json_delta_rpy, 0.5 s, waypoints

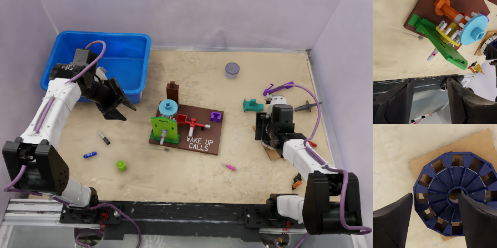R 303 -311 62, 68 -8 -73, -1 -100 10, 60. L 289 189 206, 22 -45 -87, 49 -72 50, 44. Camera -158 -1 963, 47 0 -88, 2 -100 2

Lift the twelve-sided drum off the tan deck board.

{"right": {"position": {"x": -1.1, "y": 3.1, "z": -6.6}, "rotation": {"roll": 0.0, "pitch": 0.5, "yaw": 1.5}}, "left": {"position": {"x": 0.1, "y": -0.1, "z": 0.0}}}
